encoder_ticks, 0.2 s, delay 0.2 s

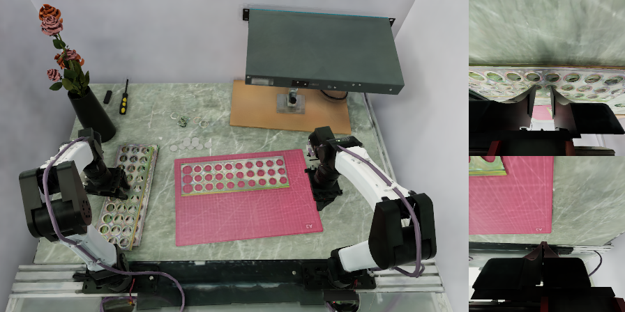R joints 12 82 56 -65 0 6, 187 -264 81, -1 -1 -100, 9 -100 1, 0. L joints 15 97 57 -51 0 -71, 263 340 20, -1 -1 -100, 100 -8 -1, 31. Camera -170 6 949, 52 -2 -85, -2 -100 1
2180,2985,2685,1311,2050,2121,0,2219,3153,2691,1473,2049,1244,31

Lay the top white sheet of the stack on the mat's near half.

2180,2985,2685,1311,2050,2121,0,2219,3154,2689,1478,2049,1244,0
